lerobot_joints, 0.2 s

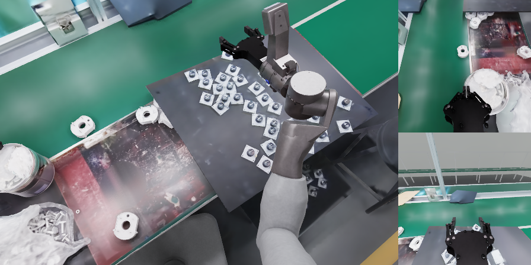R joints 15 15 22 -105 -5 43 44, 576 -334 266, 93 27 -26, 28 -96 -2, 70. L joints -44 67 43 -80 -20 20 -75, 465 339 134, 19 -54 -82, -94 -34 1, 3. Camera 126 -125 785, 37 -10 -93, -23 -97 1
{"right_j1.pos": 15.1, "right_j2.pos": 14.9, "right_j3.pos": 21.9, "right_j4.pos": -105.0, "right_j5.pos": -4.7, "right_j6.pos": 43.2, "right_j7.pos": 44.2, "right_grip.pos": 100, "left_j1.pos": -43.9, "left_j2.pos": 66.6, "left_j3.pos": 43.0, "left_j4.pos": -79.6, "left_j5.pos": -20.3, "left_j6.pos": 20.4, "left_j7.pos": -75.3, "left_grip.pos": 4}

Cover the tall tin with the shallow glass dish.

{"right_j1.pos": 15.1, "right_j2.pos": 14.9, "right_j3.pos": 21.9, "right_j4.pos": -105.0, "right_j5.pos": -4.7, "right_j6.pos": 43.2, "right_j7.pos": 44.2, "right_grip.pos": 100, "left_j1.pos": -46.7, "left_j2.pos": 67.8, "left_j3.pos": 46.7, "left_j4.pos": -79.0, "left_j5.pos": -21.8, "left_j6.pos": 19.4, "left_j7.pos": -74.5, "left_grip.pos": 0}
